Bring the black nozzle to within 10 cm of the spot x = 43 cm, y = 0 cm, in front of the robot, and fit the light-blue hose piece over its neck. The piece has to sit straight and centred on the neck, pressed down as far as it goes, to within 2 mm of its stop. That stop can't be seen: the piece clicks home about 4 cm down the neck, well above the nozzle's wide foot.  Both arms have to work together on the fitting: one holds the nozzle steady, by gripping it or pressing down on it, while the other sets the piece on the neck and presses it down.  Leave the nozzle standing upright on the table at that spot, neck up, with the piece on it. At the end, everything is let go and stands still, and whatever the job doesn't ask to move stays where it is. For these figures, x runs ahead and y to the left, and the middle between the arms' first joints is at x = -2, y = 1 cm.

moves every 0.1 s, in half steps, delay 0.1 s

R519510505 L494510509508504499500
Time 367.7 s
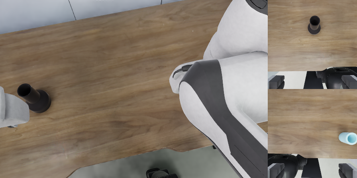C571 R544635300501600497597500525078e569546190 L423634274500600498598501520079e448546163

R539518511 L487522518517510497500
R564532517 L479538527527516495500
R583544523 L476552530532520491500
R580548520 L481554525528518491500
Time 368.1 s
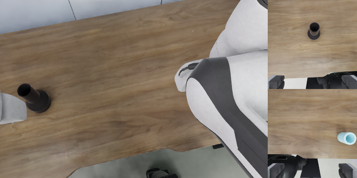C571 R550636302500600497597501523078e569546191 L419636278500599510599498515079e446546163

R580556520500498498500 L485558528528518491500
R582558520 L486560532530520491500
R570554518 L489554531528518493500
R574556517 L489560531528520493500
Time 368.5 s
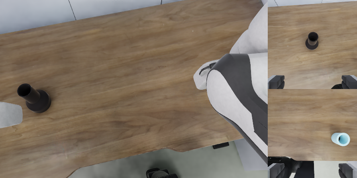C571 R561642304500600498597501523078e568545195 L416643282505596527600493505079e441545166

R578560520500498498500 L488562532530520491500
R570556516 L489558529526518492500
R574562517 L487562528527518495500
R576566517 L487564528529520495500
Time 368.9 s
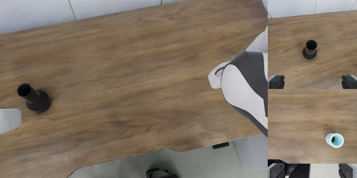C571 R571648307499600499598501522078e568543202 L414649287512590541599489494079e430544172

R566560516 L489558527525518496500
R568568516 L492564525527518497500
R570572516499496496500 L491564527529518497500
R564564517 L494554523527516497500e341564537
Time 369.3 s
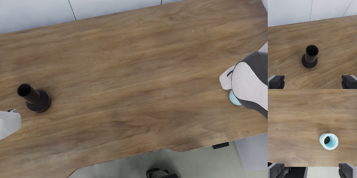C571 R579656309499600500598501522078e568541210 L411657290517583552598489484079e413547180

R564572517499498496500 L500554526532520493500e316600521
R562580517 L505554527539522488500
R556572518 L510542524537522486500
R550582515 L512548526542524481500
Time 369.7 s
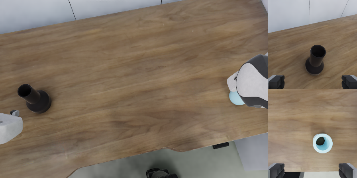C571 R587665310500600500598500521078e569540221 L409667293521577561597493475079e392558185

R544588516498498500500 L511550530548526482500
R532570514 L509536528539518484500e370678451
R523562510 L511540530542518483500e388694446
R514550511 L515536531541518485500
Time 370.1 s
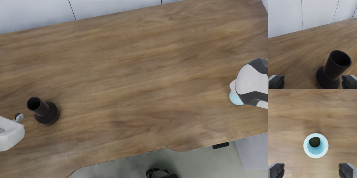C571 R592675311500600500598500521078e570541233 L409675295533564569592493462079e373579180

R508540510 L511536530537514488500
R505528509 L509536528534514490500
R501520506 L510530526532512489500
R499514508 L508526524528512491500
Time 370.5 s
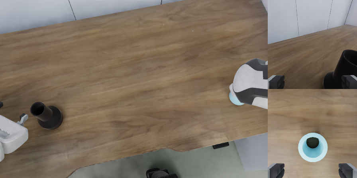C571 R593679312500600499598500521078e569542239 L410681297540552575589495456079e365598175

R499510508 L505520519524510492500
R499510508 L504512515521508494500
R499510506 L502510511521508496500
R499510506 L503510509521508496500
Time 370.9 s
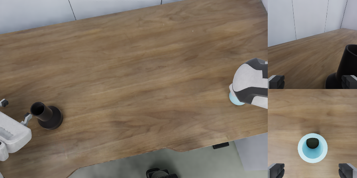C571 R593679312500600500598500521078e569542240 L411685299544546577587497452079e363609172

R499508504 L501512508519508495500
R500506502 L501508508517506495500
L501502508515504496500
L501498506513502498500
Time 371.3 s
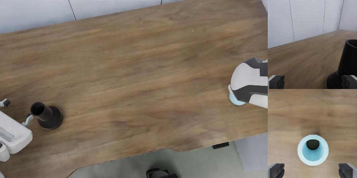C571 R593681313500600499598500522078e569543241 L411687300547542578586498449079e363614170

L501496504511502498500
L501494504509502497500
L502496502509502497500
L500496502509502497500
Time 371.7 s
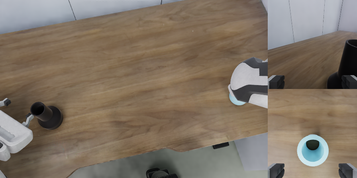C571 R593681313500600499598500522078e569543242 L411686300548540578586499448079e363617169

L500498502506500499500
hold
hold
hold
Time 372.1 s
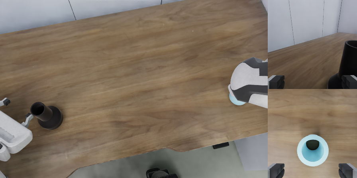C571 R593681313500600499598500522078e569543242 L411686300548537580586500448079e364619167

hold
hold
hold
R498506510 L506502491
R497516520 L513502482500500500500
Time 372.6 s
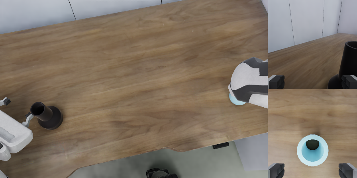C571 R593681313500600499598500522078e569543242 L411686300548536580586500448079e364620167

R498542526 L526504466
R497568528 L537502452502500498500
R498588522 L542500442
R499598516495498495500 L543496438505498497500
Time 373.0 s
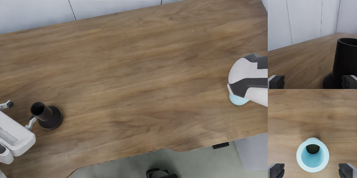C571 R592684315498600502598501521078e568545248 L415688296550536579585500447079e365621164

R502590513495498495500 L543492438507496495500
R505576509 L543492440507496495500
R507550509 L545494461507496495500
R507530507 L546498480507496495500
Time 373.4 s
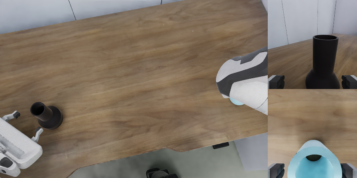C571 R592695316500600500598500522078e567549259 L421688288551534579584500446079e367623158

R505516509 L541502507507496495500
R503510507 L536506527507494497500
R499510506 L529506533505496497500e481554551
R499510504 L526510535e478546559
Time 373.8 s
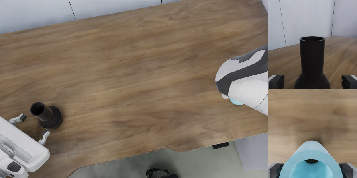C571 R593696316501600500598499522078e568550261 L426688289550529581585501447079e368629157

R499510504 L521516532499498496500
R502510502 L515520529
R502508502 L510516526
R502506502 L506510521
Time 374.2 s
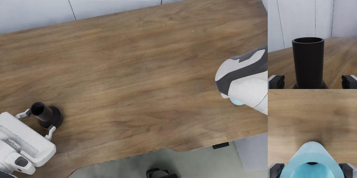C571 R592697316500600500598500522078e568551262 L429689293551528581584501446079e366634163

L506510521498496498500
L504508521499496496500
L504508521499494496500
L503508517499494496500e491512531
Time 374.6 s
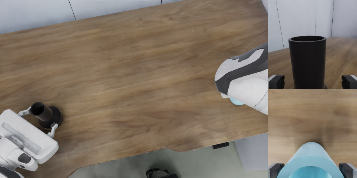C571 R593697317500600500598500522078e568551263 L430690294551528581584501446079e365636166

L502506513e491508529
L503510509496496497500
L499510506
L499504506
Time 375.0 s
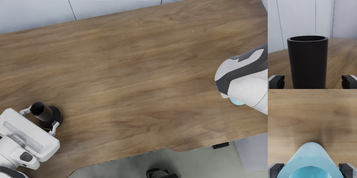C571 R593697317500600500598500522078e568551263 L431690295551527582585501447079e365637168

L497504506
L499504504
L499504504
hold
